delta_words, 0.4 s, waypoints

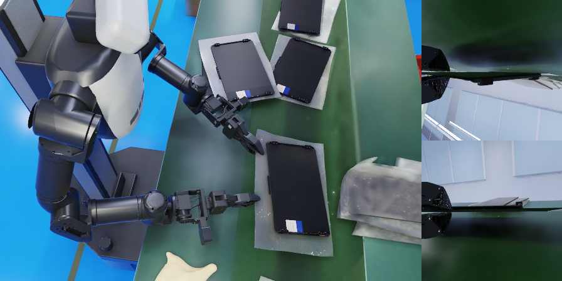R 154 1164 492, 96 22 17, -22 98 1, 3. L 180 1168 673, 70 17 -70, 22 -97 -2, 3. Camera 1242, 0 85 53, 100 0 0

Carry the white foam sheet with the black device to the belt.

R right 6 down 3 near 1 tipaway 0 close 3 L right 5 down 3 near 2 tipaway 0 close 3
